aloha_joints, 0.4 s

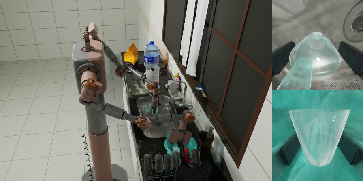R joints 154 -80 -115 -27 10 102 99, 555 -446 129, -23 -29 -93, -97 17 19, 61. L joints -125 -98 148 -50 -25 78 -31, 529 137 48, 2 1 -100, -31 -95 -1, 78. Camera 111 -1550 1445, 12 82 -56, 99 -14 0
[-2.180, -1.718, 2.579, -0.879, -0.428, 1.359, -0.541, 1.00, 2.690, -1.401, -2.006, -0.463, 0.168, 1.782, 1.724, 0.79]

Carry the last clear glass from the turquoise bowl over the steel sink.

[-2.179, -1.719, 2.579, -0.876, -0.428, 1.357, -0.541, 1.00, 2.691, -1.401, -2.006, -0.465, 0.168, 1.782, 1.724, 0.51]
